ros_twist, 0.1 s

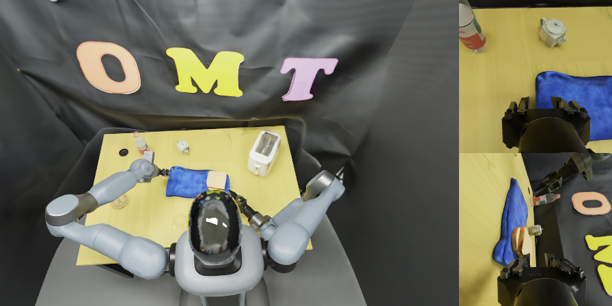R 385 -65 105, 80 57 -18, 24 -3 97, 29. L 529 284 93, 39 -15 -91, -14 -98 10, 46. Camera -174 -22 1406, 53 -4 -85, -6 -100 0

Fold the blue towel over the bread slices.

right_twist: {linear: {x: -0.063, y: -0.176, z: 0.093}, angular: {x: 0.00, y: 0.00, z: 0.00}}
right_gripper: {position: 0.030}
left_twist: {linear: {x: 0.000, y: 0.000, z: 0.000}, angular: {x: 0.00, y: 0.00, z: 0.00}}
left_gripper: {position: 0.047}
